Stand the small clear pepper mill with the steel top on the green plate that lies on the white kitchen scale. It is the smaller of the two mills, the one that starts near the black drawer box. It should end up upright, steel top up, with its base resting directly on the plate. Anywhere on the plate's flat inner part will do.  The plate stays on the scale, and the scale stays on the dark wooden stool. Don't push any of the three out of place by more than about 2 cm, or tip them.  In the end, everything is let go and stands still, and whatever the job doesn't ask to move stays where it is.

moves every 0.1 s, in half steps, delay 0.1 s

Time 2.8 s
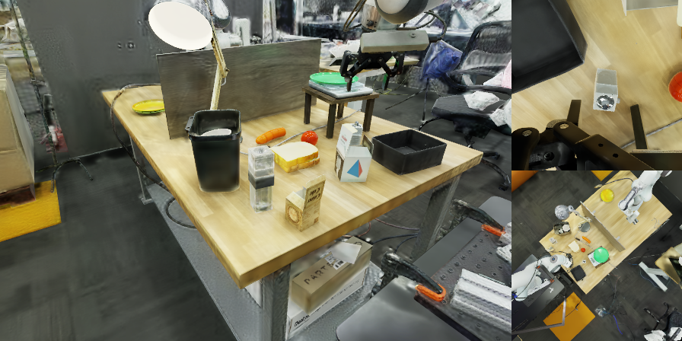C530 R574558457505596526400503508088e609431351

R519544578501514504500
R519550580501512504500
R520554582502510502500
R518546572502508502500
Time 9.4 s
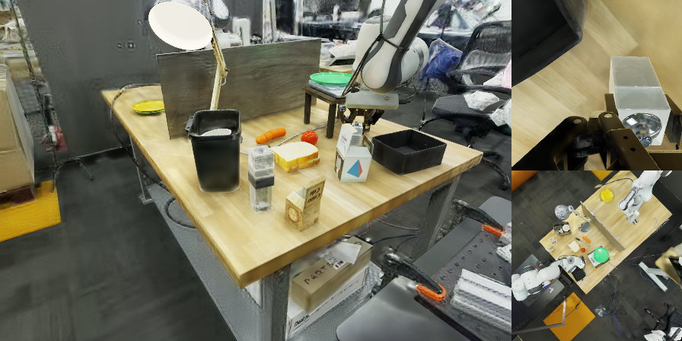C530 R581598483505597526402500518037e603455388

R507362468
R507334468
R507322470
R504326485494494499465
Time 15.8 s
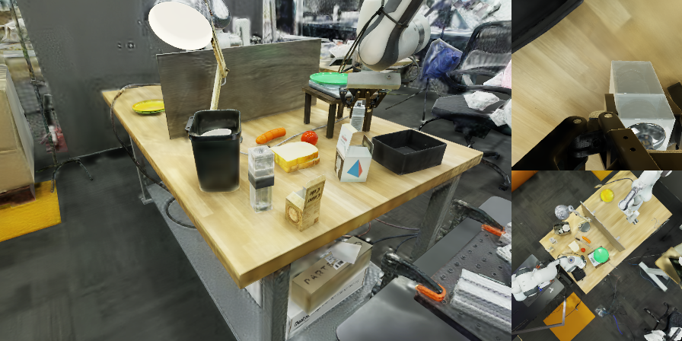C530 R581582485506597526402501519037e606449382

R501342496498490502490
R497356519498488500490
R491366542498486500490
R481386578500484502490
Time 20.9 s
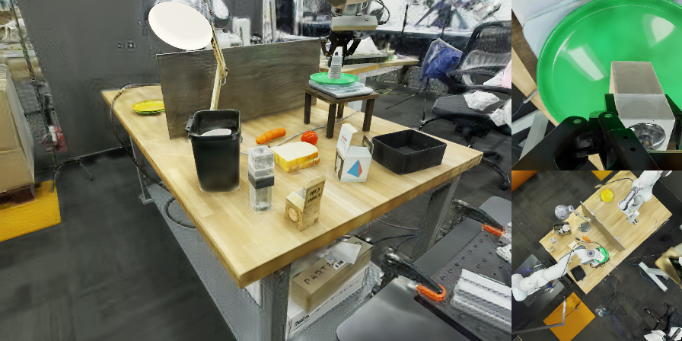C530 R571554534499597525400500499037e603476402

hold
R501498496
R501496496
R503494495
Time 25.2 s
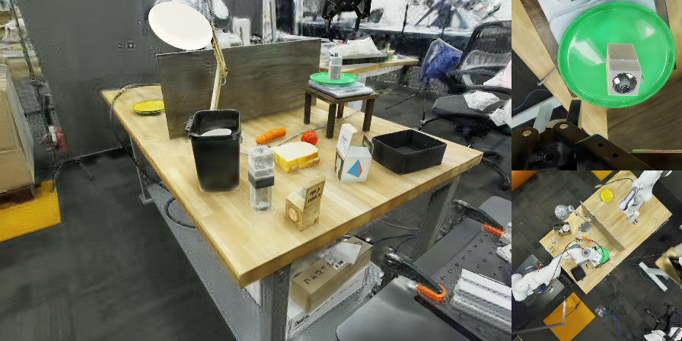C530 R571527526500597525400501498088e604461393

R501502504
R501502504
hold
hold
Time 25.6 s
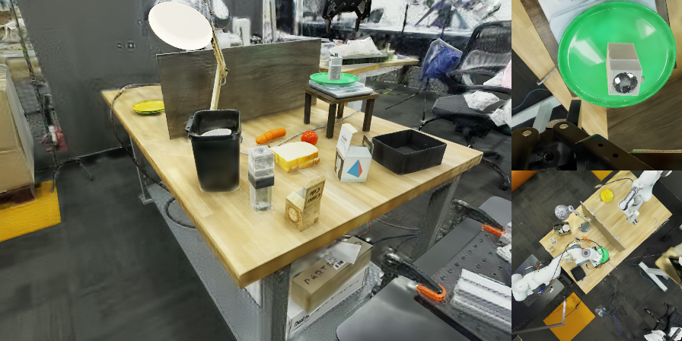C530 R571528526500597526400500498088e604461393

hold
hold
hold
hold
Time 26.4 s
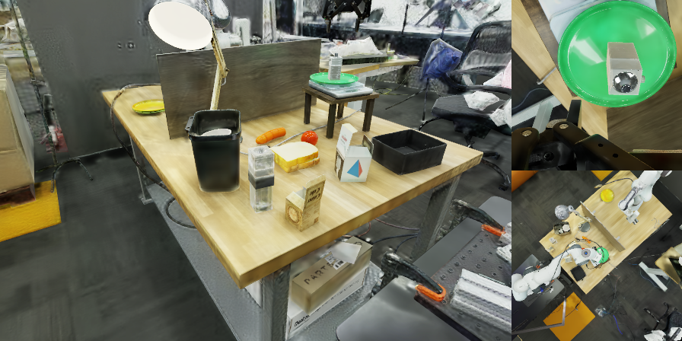C530 R571528526500597526400500498088e604461393

hold
hold
hold
hold
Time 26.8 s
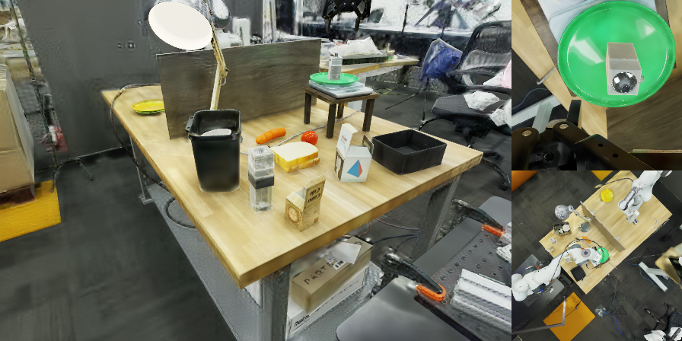C530 R571528526500597526400500498088e604461393

done
